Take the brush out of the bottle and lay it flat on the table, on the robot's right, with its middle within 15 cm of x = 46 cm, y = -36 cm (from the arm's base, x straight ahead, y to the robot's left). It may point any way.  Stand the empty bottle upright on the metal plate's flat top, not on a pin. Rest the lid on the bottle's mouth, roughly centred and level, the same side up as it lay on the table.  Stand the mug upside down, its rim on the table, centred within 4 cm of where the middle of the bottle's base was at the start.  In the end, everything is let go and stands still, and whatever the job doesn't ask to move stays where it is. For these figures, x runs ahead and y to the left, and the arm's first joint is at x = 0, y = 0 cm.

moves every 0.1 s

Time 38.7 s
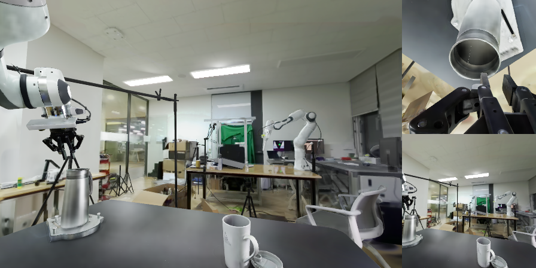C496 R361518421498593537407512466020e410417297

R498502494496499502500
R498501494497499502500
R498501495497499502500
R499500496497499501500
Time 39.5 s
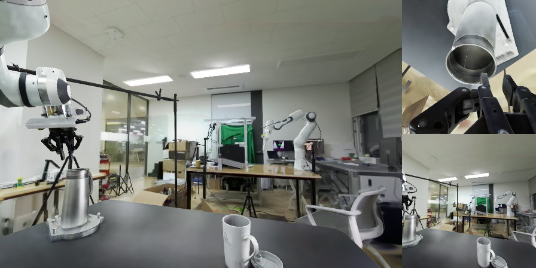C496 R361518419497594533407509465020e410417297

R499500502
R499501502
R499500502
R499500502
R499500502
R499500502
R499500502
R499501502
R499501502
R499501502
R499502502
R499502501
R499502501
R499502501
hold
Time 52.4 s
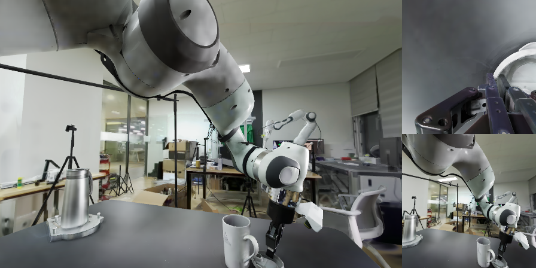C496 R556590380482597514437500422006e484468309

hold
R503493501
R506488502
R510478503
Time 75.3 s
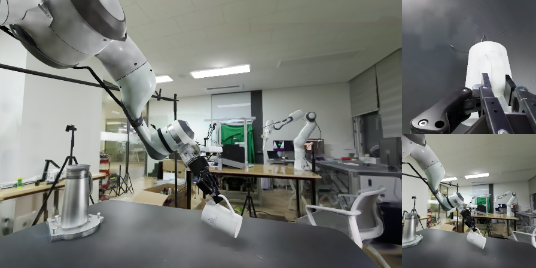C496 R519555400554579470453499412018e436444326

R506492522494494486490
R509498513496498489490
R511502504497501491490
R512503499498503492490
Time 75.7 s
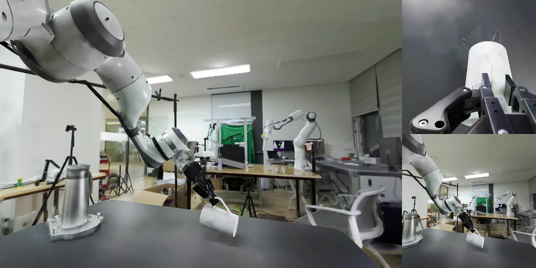C496 R517560405560575471459498409018e433451330

R512499498499504493490
R511495498500504494490
R510492499500504494490
R508490499501504494490
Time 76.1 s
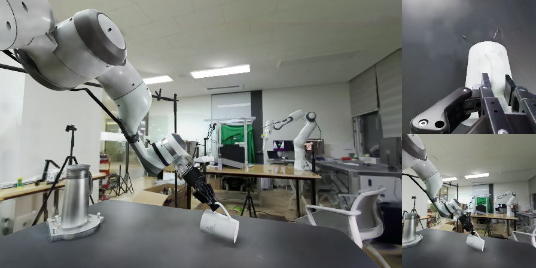C496 R517564405561574470459497409018e433454332

R508491498501504495490
R507491498501504495490
R506492498501503495490
R506493499501503495490
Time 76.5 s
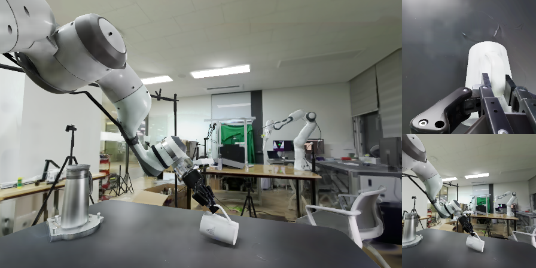C496 R516566406561573470459497409018e433456333

R506493499501503495490
R506494500501503495490
R506495500501504496490
R506497499501504496490
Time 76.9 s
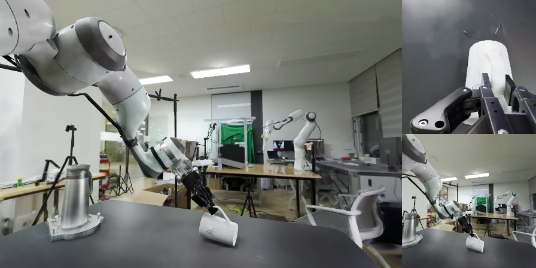C496 R516568406562573470459497409018e433457333

R506496498501504496490
R507495497501504496490
R507494495501504496518
R508493495501504497518
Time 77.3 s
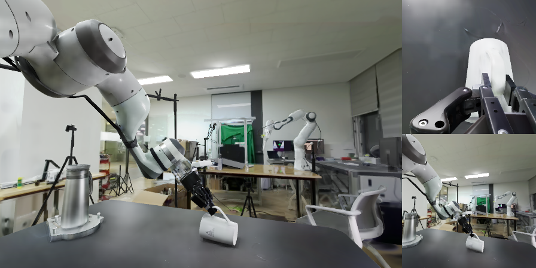C496 R515568407562572470459497409022e432458334

R508493494501504497518
R508492495501504497509
R507493495501504497500
R505494496500503498500
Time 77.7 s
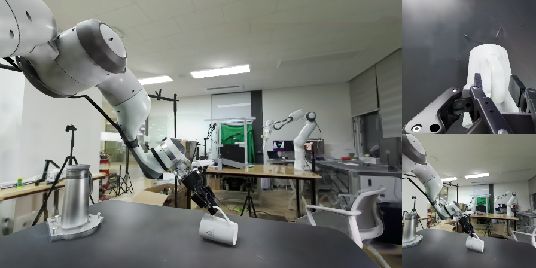C496 R517567406563571469457500410036e433458334

R501496497
R499498498
R497499499
R498499499
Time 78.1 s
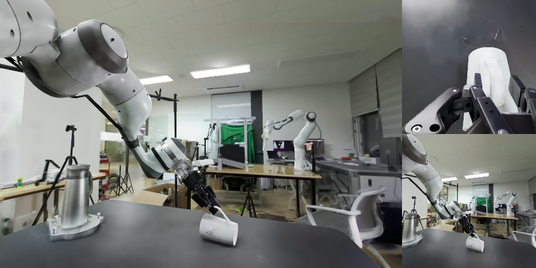C496 R518567406564570468456500410036e434458334

R498499499
R499499499502500504500
R499499499504500507500
R498500499507500514500
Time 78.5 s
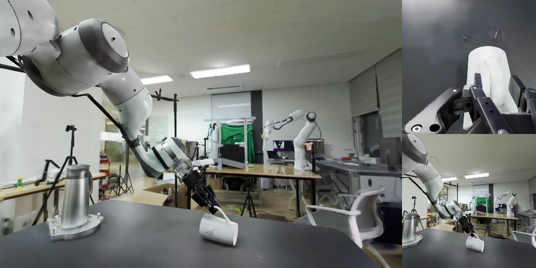C496 R517566406562572469455500411036e435457333

R497501500510499520500
R495503499513498528500
R494503498515498532500
R492503497517498535500
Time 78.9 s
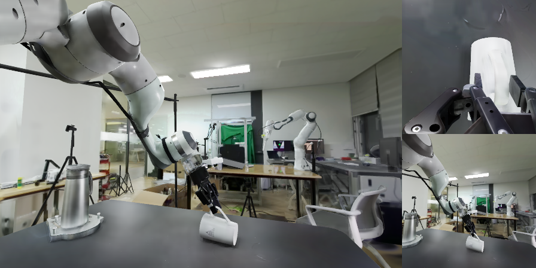C496 R518567407543587477454500411036e444451328

R491502497518498536500
R489503497518497536500
R489503498518497535500
R488504499519497534500
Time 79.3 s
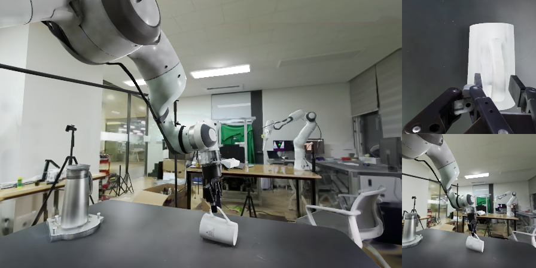C496 R517566407509599493454498411036e458447319

R489506501519498533500
R489506501519498533500
R489507501518498533500
R490509502518498534500
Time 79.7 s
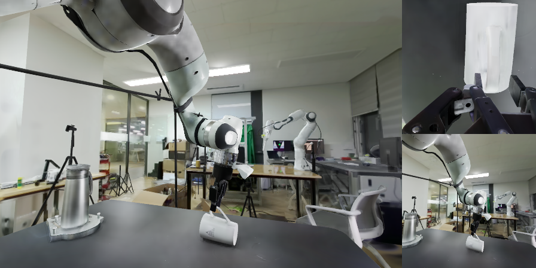C496 R515564406477597510454498411036e471447311

R493511505518498534500
R495513508518499531500
R497514510517499529500
R496514512515499525500
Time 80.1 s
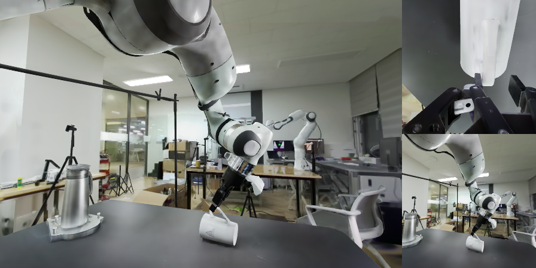C496 R514564405449583523455498411036e481455305

R496514512513499521500
R496514513511499516500
R496513512509500513500
R496512511507500509500
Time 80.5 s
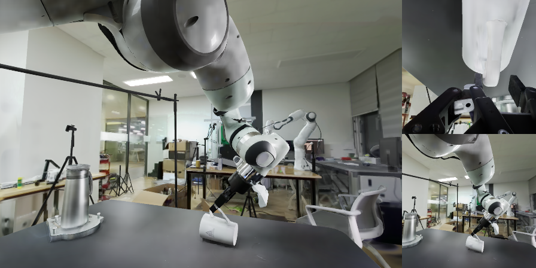C496 R514564406438572529455498411035e487463303

R496512509505500506500
R496512507504499504500
R495512506504499503500
R495512505504499502500
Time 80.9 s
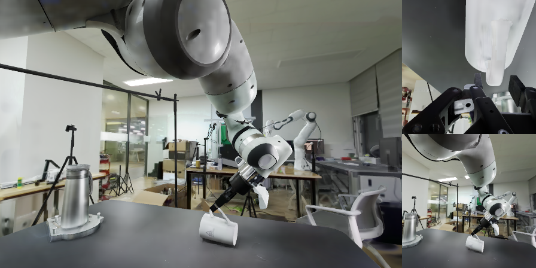C496 R514564407436570531455498411036e488466303

R495512505503499502500
R496512503
R498510502
R499506501
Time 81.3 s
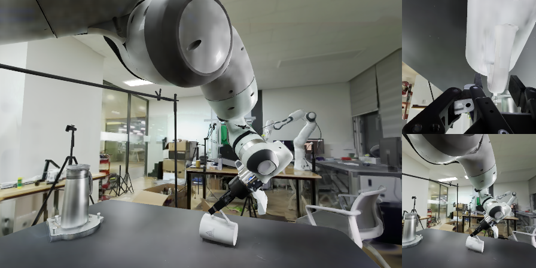C496 R513567408434568532456500410036e488468303

R500502501
hold
R501498500
R501498498
